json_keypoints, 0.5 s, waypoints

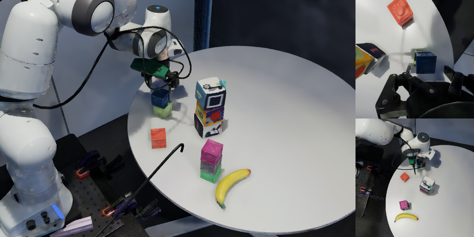R 545 196 119, 0 0 -100, -43 90 0, 88. Camera -54 -715 1064, 42 56 -71, 80 -60 0
{"arm": {"points": [545.0, 196.0, 239.1, 568.0, 147.6, 118.9, 521.3, 245.0, 119.3]}}

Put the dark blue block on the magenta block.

{"arm": {"points": [542.5, 195.0, 203.1, 566.1, 146.8, 82.9, 518.6, 244.0, 83.2]}}
